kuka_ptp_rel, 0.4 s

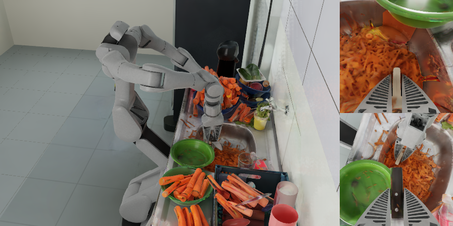R joints 31 -50 -128 -114 31 -31 55, 231 -157 229, 4 12 -99, 94 33 8, 31. L joints 38 36 69 -91 -9 34 -56, 217 -31 50, -4 -51 -86, -100 7 0, 23. Base. Camera 289 -1572 1344, -16 81 -56, 98 19 0

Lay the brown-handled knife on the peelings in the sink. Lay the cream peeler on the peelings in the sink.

R: PTP_REL {A1 -0.53, A2 0.52, A3 0.64, A4 0.92, A5 0.86, A6 0.10, A7 0.00}
R: GRIP(0.0)
L: PTP_REL {A1 -0.13, A2 0.39, A3 0.11, A4 -0.35, A5 0.00, A6 -0.40, A7 -0.21}
L: GRIP(42.3)
